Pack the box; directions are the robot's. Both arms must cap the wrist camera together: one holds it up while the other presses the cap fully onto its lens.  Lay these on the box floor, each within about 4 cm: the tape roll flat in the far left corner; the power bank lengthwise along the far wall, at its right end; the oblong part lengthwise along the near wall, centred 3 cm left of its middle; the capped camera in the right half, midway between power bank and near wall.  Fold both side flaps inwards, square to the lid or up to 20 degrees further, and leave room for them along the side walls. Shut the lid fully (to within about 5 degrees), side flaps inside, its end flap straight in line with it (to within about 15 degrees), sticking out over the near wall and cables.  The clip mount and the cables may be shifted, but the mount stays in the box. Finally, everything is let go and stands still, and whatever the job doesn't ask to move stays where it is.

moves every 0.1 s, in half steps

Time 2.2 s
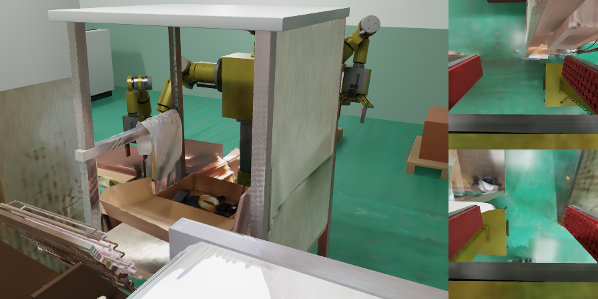C520 R400684728502600499409503542085e409656774 L619618653486596475413500549084e576580658

L501498499e500500500
R496500501 L506492495496502493500e499504501
R496500501 L516486491493500487500e497510500
L522478488491498481500e499514499
L525470485488496476500e497518500
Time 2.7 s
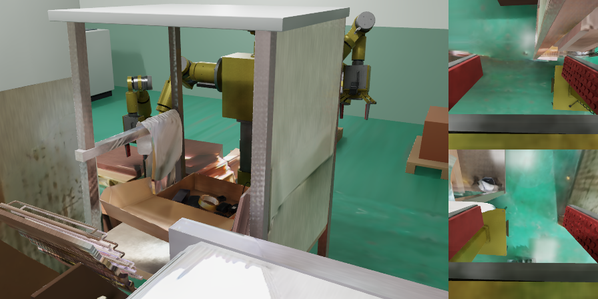C520 R400684728502600499409503542084e409656774 L623615651497595468412512545084e577582658

L529464481485496470500e496522501
L529456481484498466500e497522500
L526444484483498464500e499522501
L522436485482498460500e497522503
L515430486480498455500e496528504
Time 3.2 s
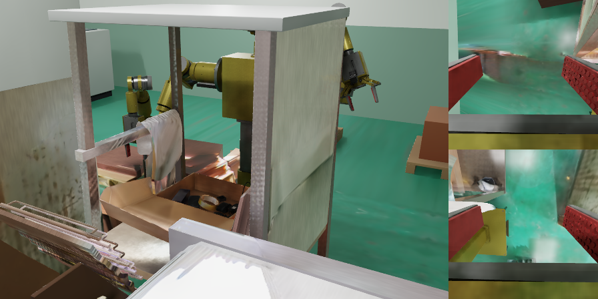C520 R400684728502600499409503542084e409656774 L631600646530583453420549535084e576588658

L503424489479500454500e494528505
L492418494480502453500e493528507
L479416498482502451500e491528508
L467420500480502450500e493532510
L453422506482502448500e491534511
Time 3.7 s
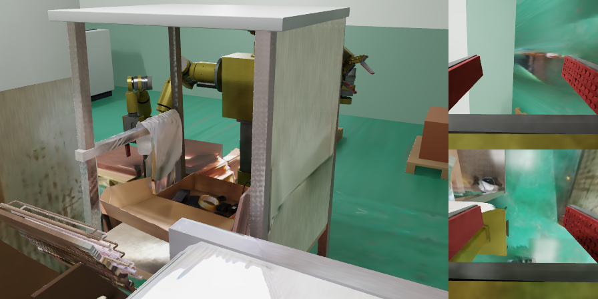C520 R400684728502600499409503542084e409656774 L627577645561550438451585521084e575595660

L440428509483504450500e490532512
L432436512485504451500e488530514
L424446516486504453500e490530515
L419456519487506454500e488530517
L417466520487506457500e488528517
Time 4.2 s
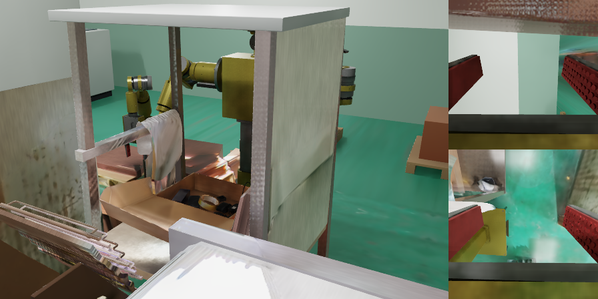C520 R400684728502600499409503542084e409656774 L608561649571510430493600506084e572603663

L420474520489506461500e490526515
L424484519491504464500e490524515
L430492519493502469500e490522515
L440496518495502474500e491518514
L450498514496504479500e493514512
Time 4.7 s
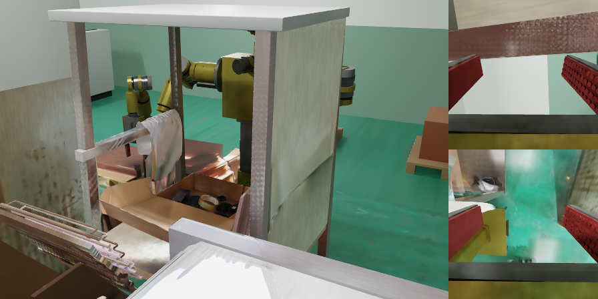C520 R400684728502600499409503542084e409656774 L590557654567483428521598497084e570608666

L464502512498502486500e494512508
L479504506499500493500e496508507
L490502501e497504503
L496502501
L499504501
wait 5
L497498497e500500500
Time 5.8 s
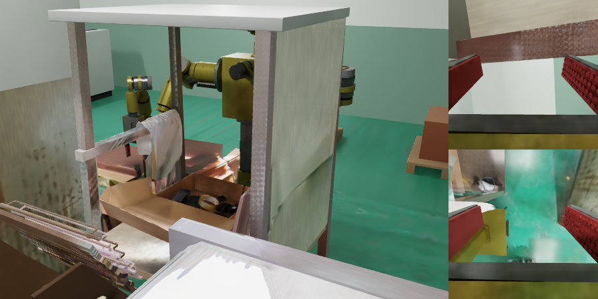C520 R400684728502600499409503542084e409656774 L586557655566479428526597495084e570610667

L495496489504500499500e500498500
L492494477507502499500e501498499
L488492467509504497500e502496496
L486492456511504498500e502494496
L481494444516504499500e502492496
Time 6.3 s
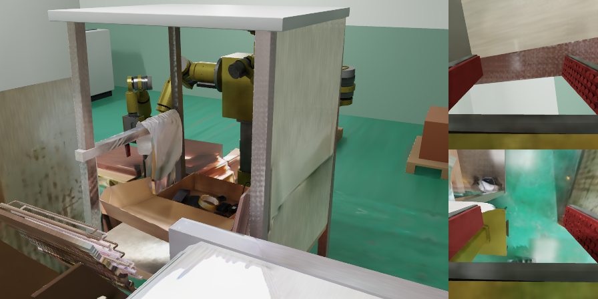C520 R400684728502600499409503542084e409656774 L583556646563484424527596503084e570609667

L478498433520506501500e502490496
L477504426523508501500e503490494
L472514417524510502500e504490493
L469524411527512505500e504490493
L468538407531514507500e503490494
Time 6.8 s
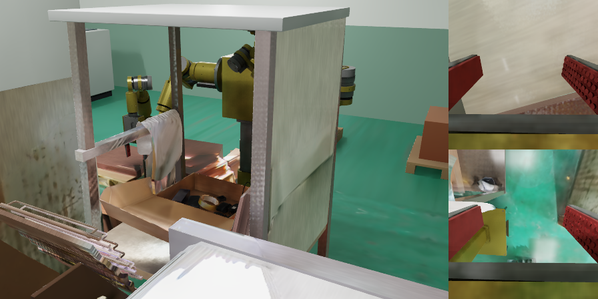C520 R400684728502600499409503542084e409656774 L575560623555505417526594523084e571606665

L465550407534514510500e504488493
L459564410536514513500e503486494
L453576418538516517500e503488494
L450590429539516518500e504488493
L445600442542516521500e504490493
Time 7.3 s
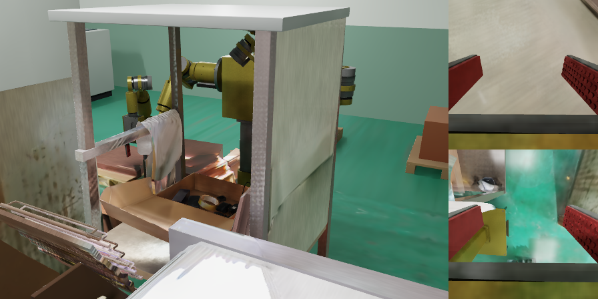C520 R400684728502600499409503542084e409656774 L561581600539542418518583552084e571603664

L441604457543516523500e503488494
L433606475543514525500e503488494
L431604493544512527500e502488496
L427600510544512527500e502490496
L427592524542510527500e502492496
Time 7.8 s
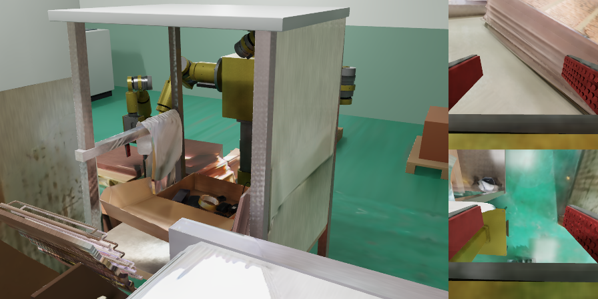C520 R400684728502600499409503542084e409656774 L544607597516577438509562578084e572600662

L429582539543510525500e502492496
L430570549542508524500e502490496
L434556556537506522500e500490497
L442544558535504520500e500492497
L447532555532504517500e501492499
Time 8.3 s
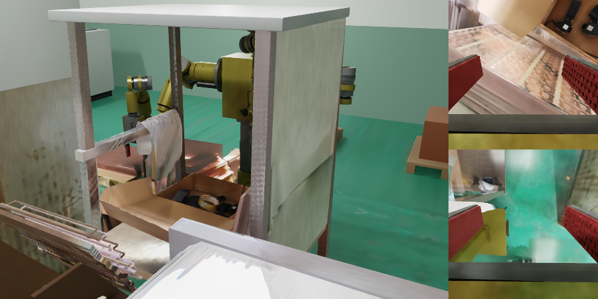C520 R400684728502600499409503542084e409656774 L524626611491596474505527596084e573598662

L457522548526504514500e501494499
L468514541521502511500e501496499
L476510530515502508500e500498500
L488504517510502505500e500500500
L496500507e500500500
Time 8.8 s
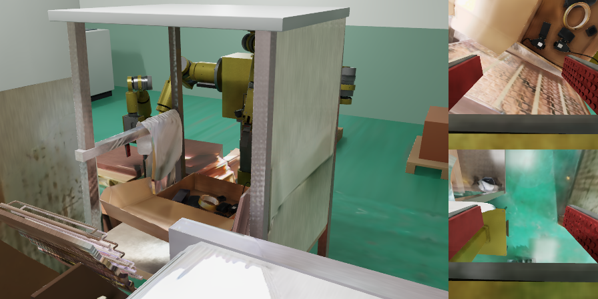C520 R400684728502600499409503542084e409656774 L517629619483598489505512599084e573597661

hold
hold
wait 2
L500500497500496500500e500502500
L500502489503488503500e501498499
L499504479505480506500e501494499
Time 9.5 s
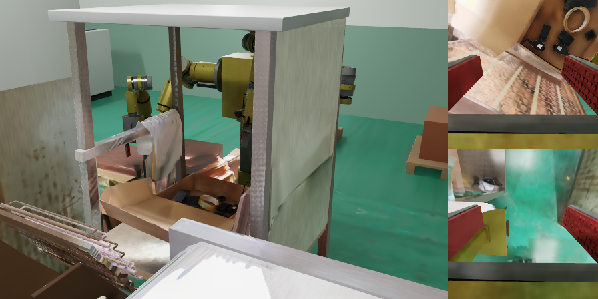C520 R400684728502600499409503542084e409656774 L517629618482598490499510599084e573596661

L501506469511470506500e501486499
L501510466514462506500e503478497
L501514463514458506500e503478497
L503522465517454503500e503472497
L502528470518452502500e503468497
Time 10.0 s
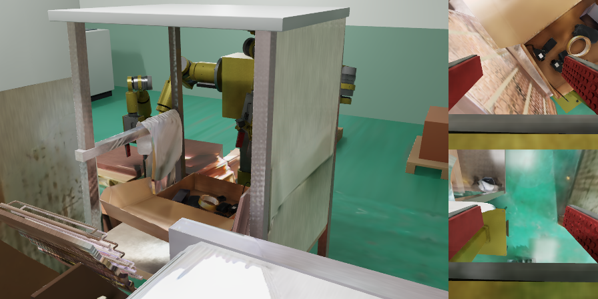C520 R400684728502600499409503542084e409656774 L517634608480598496460495591084e573590660

L496534479518454499500e503468497
L492542491519456496500e503464500
L487544507517460495500e503468500
L480546519513466493500e503466503
L473544533512472492500e503464506
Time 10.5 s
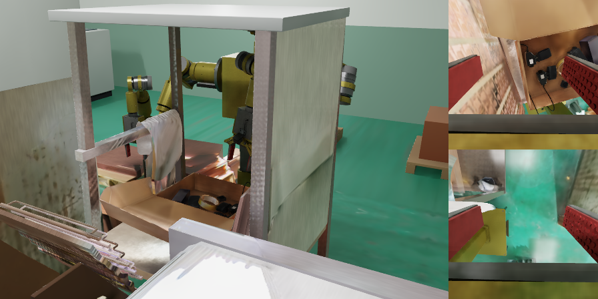C520 R400684728502600499409503542084e409656774 L513646609483598504427484567084e574580661

L475542540506476489500e501464504
L466532551500482489500e504464502
L455524564497490491500e510464496
L436510581497498497500e503470506
L441504577493502498500e495474513
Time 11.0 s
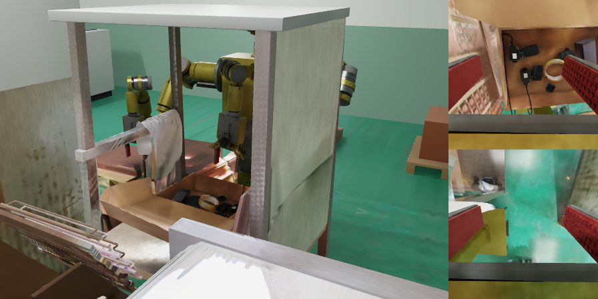C520 R400684728502600499409503542084e409656774 L501653624490599502418491557084e574570663

L445500573490504501500e501466513
L445492576490508504500e502466514
L452488569489508505500e501472513
L458486564491508505500e502476511
L467486553493506504500e500482511
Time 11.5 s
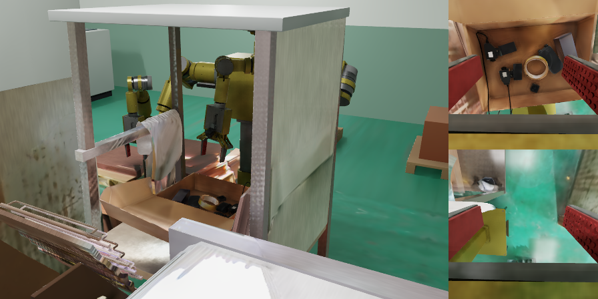C520 R400684728502600499409503542084e409656774 L488651642486599493422493562084e574563667

L476490536494504505500e501486507
L485494522497504503500e503490503
L496496507e500498503
hold
hold
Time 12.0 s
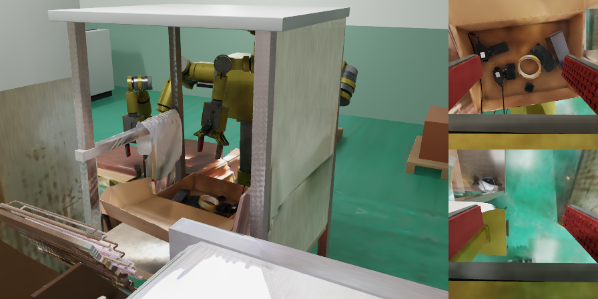C520 R400684728502600499409503542084e409655774 L485650647484598492424493564084e575560668

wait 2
R498498486497504497460 L498512507497498506500
R497498470495508494460 L498526513493494510500
R495494439489516488460 L499550525488490517500
R493492411485522484460e481472485 L496572537485486525500e525436526
R491488391481526480463e479466481 L500582541482486528500e498436557
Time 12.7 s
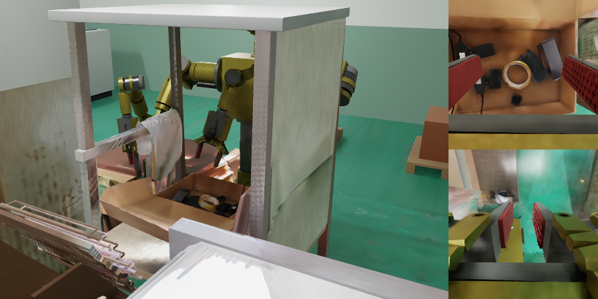C520 R399683712512599487417517554013e407651770 L482663654468593480419483556084e579552670

R485486382480528475478 L502584540479484528500
R484484378477528472500 L500582541479486525500
R483484376475528474500 L502584540479486525500
R483486379475526474500 L496570539487490521500e472586452
R481486378475524474500 L496554537492496515500e481586447
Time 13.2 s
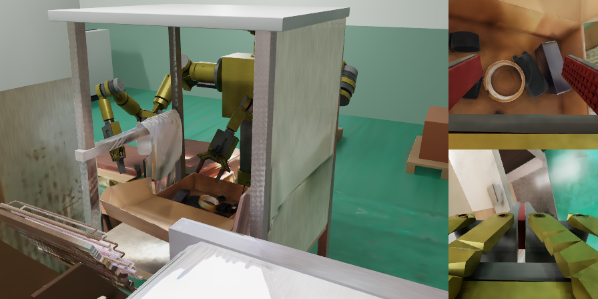C520 R394680677528587460442549565000e407643764 L481681662454579461416474547084e571556675

R479488378474524475500 L499528523498500507500
R478490380473524474500 L503508506
R481490383470522474500 Le511528471
R483494385470522474500 Le513534464
R484494389468524472500 L500504506
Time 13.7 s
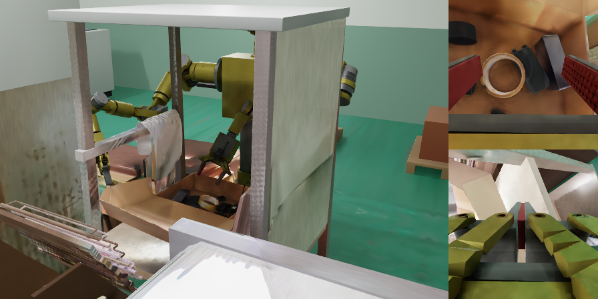C520 R388677644535563430472578556000e408638759 L482683664452579461416473548084e572564668

R488492393467526471500
R492494409471526469500
R493492422474526469500 Le509530472
R495496447482518478500 Le511532471
R498500472491512487500 L500502503
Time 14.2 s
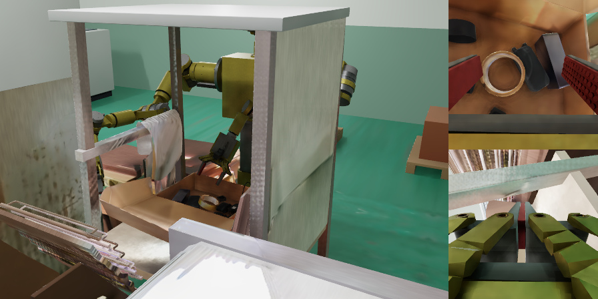C520 R386675623530536412504592538000e410636757 L482684664452579461416473548084e573567666

R498498486496506496500e497506506
Re490502507
R497502503
hold
hold
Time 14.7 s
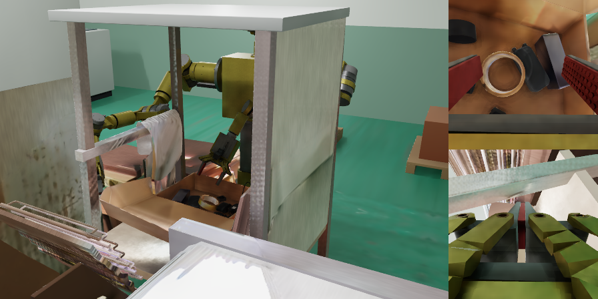C520 R386675622530534411505593537000e410637757 L482684664452579461416473548084e573567665

hold
hold
hold
R506502495 L499508501501496499460
R509502489 L496514501501494499460
R518502481500500497500 L490528501503488500460
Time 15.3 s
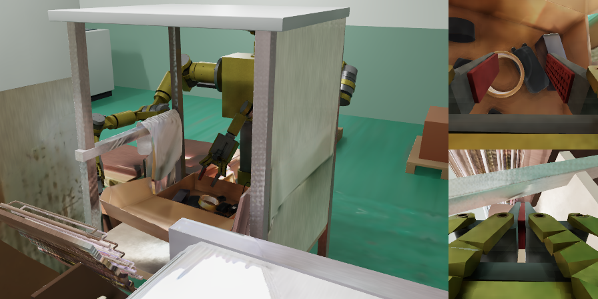C520 R387675620529534411506593537000e410637757 L481685664454579460415473544044e571570666

R525502474 L487540501504484502477e477556499
R528502477 L487544504503488500500e480564497
R526500481 L487546507504490499500
R526500484e503506500 L488546508503494500500
R526500484e501508501 L489544505
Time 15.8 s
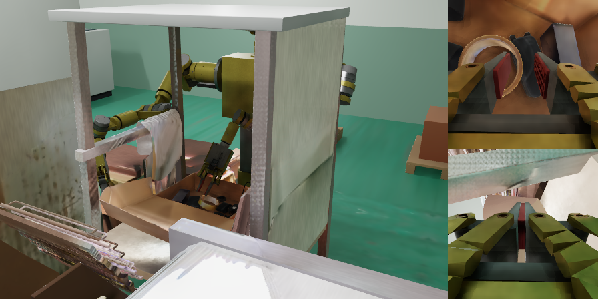C520 R394676615529534411507593537000e412635754 L477697665457580458411471535028e566583667

R526504487 L493534504e499556490
R526500484 L496526504e505552487
R525500485 L497518506
R523500487 L499510501
R517500489 L499504499
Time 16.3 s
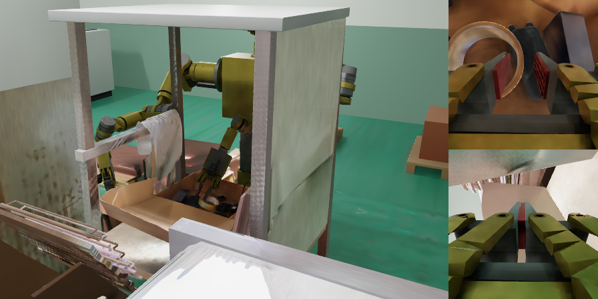C520 R400675611529534410507593537000e415636753 L476702665458580458411471535028e566591665

R514500492 Le507522490
R512500492e493502504 L500500500500500500472e509526489
R510500493e491502505 L500502503501500499472
R509502497 L500496500500500500483
R504500499 L500490500500500500493
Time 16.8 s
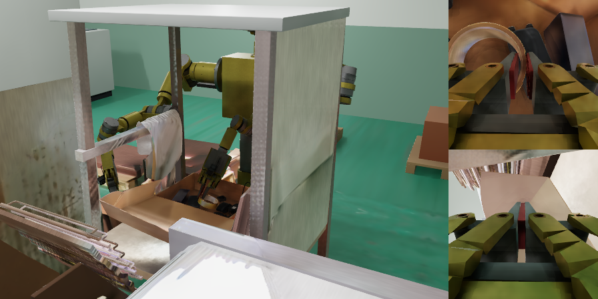C520 R403676609530534411507593537000e415636753 L476702665458580457411471535009e567593664

L500468500500500500493
L500448500500500500493
L499438499
L499432499
Re489500505 L499450499
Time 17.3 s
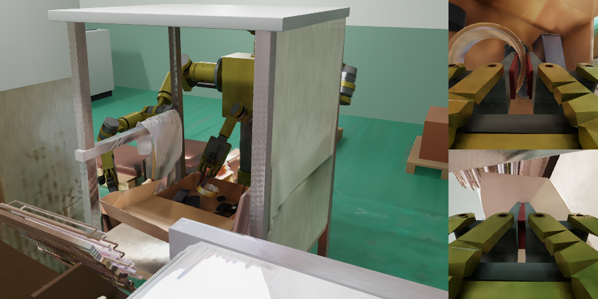C520 R403676609530534411507593537000e415636753 L476688665458580457411471535009e568584663

Re487500507 L499468499
L500484500e500478506
L499496499e497486506
hold
hold
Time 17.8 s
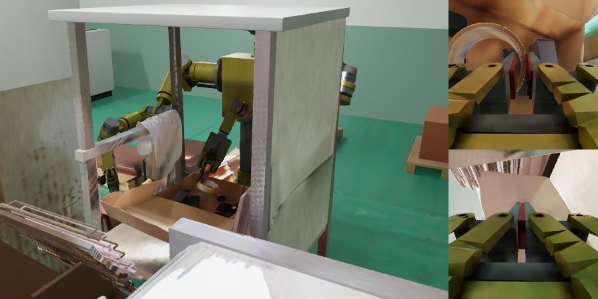C520 R404676609530534411506593537000e414636754 L476684665458580457411471535009e569580664

hold
hold
hold
hold
R495508510503502492500 L496498481500504497493
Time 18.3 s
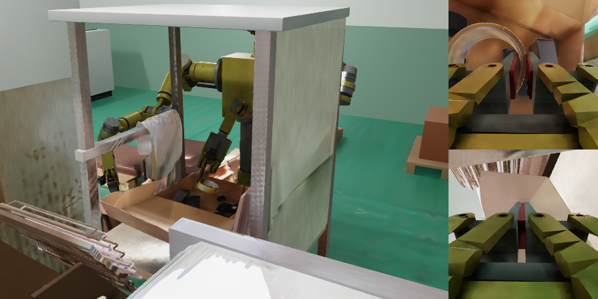C520 R403676609530534411508592538000e414637755 L476685665458580458411472536009e569580664

R491516520506504483500 L493498463499508493493
R482536542510510466500 L485496429498514489493
R473554561514518451500 L479494402496522484493e517478489
R468576571519524444500 L480492388496522484493e511484495
R469584575519526441500 L477490385496522484493
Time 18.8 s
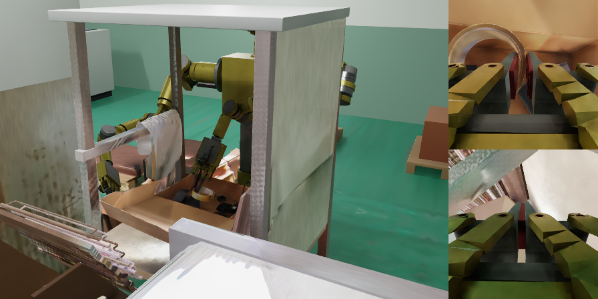C520 R397689623530533410551574544000e415649764 L471684642462585463417486554009e572579662

R472588578516530441500 L477494387496520481493
R473590577515532440500 L477496390498520483493
R480594581515534440500 L477500396498520486493
R483592584513534441500 L478506400499518484493
R489592587512534442500 L486520450500510492493
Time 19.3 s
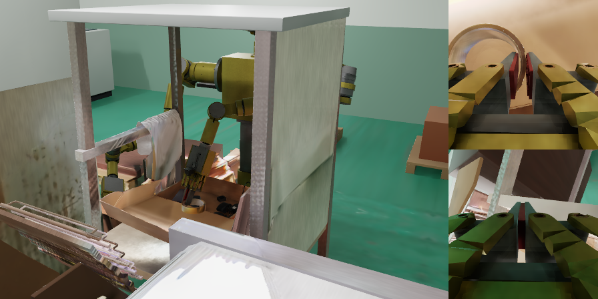C520 R391711643520531407590530530000e424665778 L466681613468588466428502570009e566593665

R490590592513536441500 L495534491
R497586596510536441500 L501522501
R500584599510536441500 L501512501
R505582602510534441500 L500506500
R511576605509534442500
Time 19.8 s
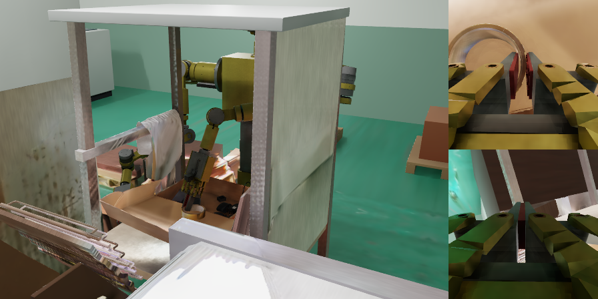C520 R389735672505534406594466493000e443676793 L466687613469589467428501570009e565600666

R519574608509532439500 L500500500500500500523
R526570610511530438500e553516557 L500500500500500500523
R536564612513528438500e552512561 L500500500500500500519
R549560611512524437500 L500500500500500500505
R560552602512522437500
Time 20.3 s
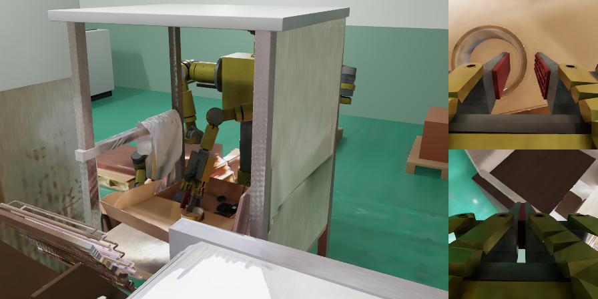C520 R399752701503542409551421466000e457679807 L466687613469589467428501570029e565600666

R570546599513518435500
R586534589515514434500
R596526585515512434500
R598512570511508438500e524498549
R594502557509506442500e517498550
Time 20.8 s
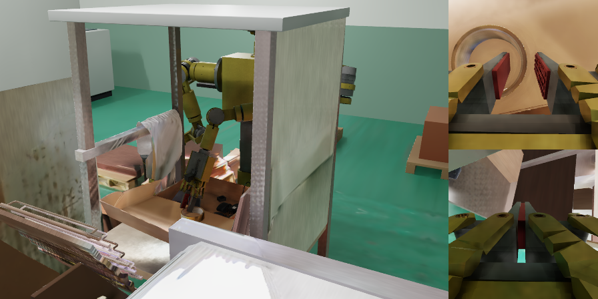C520 R424759723522545414490413452000e466679817 L466687613469589467428501570029e565600666

R568500538505502462500
R540496520502502479500
R518496508502502490500
R503500503e500500511
Re497500511
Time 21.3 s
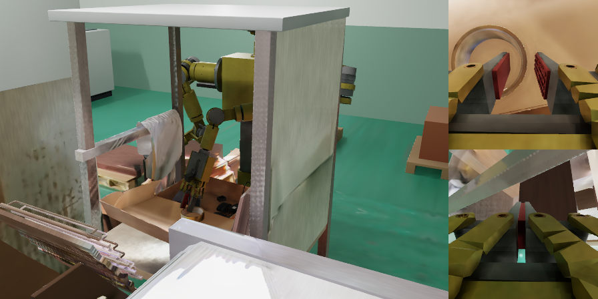C520 R432758727527543414477416450000e469678821 L466687613469589467428501570029e565600666

hold
hold
hold
R513498505500500492500 L500490500
R528494509501500483500 L500480500
R557480517501502466500 L507460513503500497536
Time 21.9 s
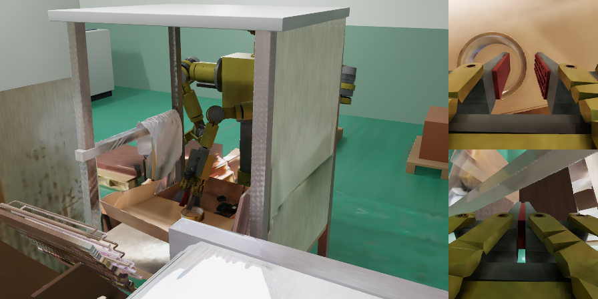C520 R436756729531541414468419450000e469678822 L466684613469589467428501570034e565597666

R581466522503504451500e520494533 L513444529504500496536
R591446519499506443500e527492538 L531472562510502490525
R600430516495508436500 L548510592518504484508e511444495
R588414503491508437500 L550520601518504484500e506448503
R577402494486508439500 L553520598516504482500
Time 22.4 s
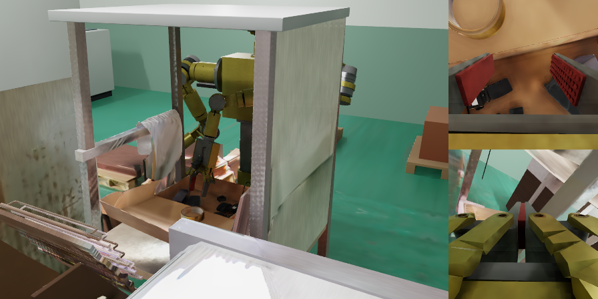C520 R461737732543514411426449457000e477676827 L476683635480596481430500572064e568584664

R563392485485510440500e537486522 L553522601518506481500
R552388482484510441500e539482527 L552522602518504484500
R547386478479508446500 L550522604518504484500e495476510
R536384469478508450500 L552522602519504482500e491478517
R532384459478504453500e520488525 L552520597516504482500
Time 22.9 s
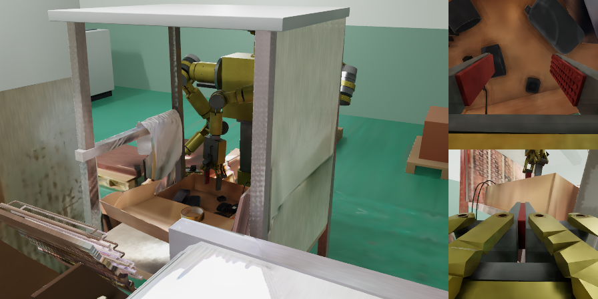C520 R473706724532475409405489469000e487672830 L490689664496600499433498574064e567580666

R536388453477502455500 L551522598516504482500
R537402452480498467500 L536516573513502488500
R536418450482496475500e493504510 L522510547507502493500
R525442463488496484500e485506511 L512506524
R519466479495496491500 L503500503
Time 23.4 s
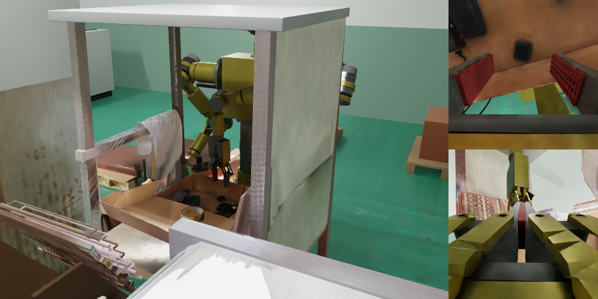C520 R481684713525454415406508468000e487672833 L498692678505600507434498575064e566581667

R507488490 Le498488507
Re491504508 Le497488508
Re490504510
hold
hold
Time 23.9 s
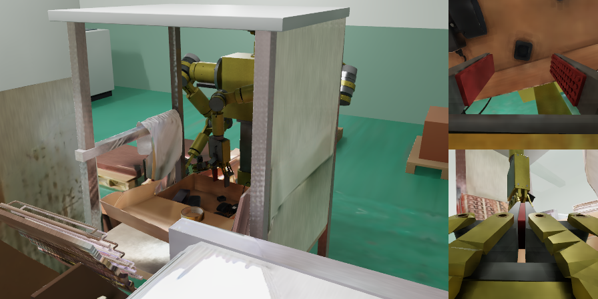C520 R481683712525454415406509468000e486672834 L498692678505600507434498575064e565580668

hold
L501506501501500499484
L501514501503498500484
L500526503503498500488
L503536503503498497500
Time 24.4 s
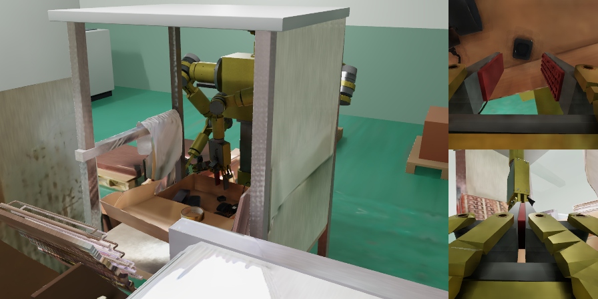C520 R481683712525454415406509468000e486672834 L498696679506599509433497575044e565583668

L501542504
L500544506504498499500
L501542504
L500540503
L500530503
